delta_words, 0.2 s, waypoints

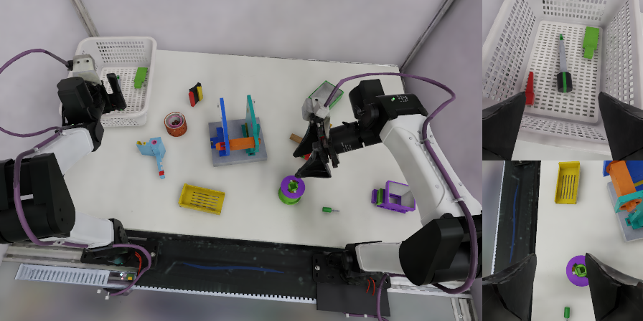R 141 605 311, -88 47 -5, 6 22 97, 57. L -390 676 567, -18 32 93, 98 0 20, 84. Camera 829, 1 89 46, 100 -1 0

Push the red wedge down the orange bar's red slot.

R right 0 tipaway 0 close 1 L left 10 down 13 away 7 tipnear 9 tipright 1 open 1
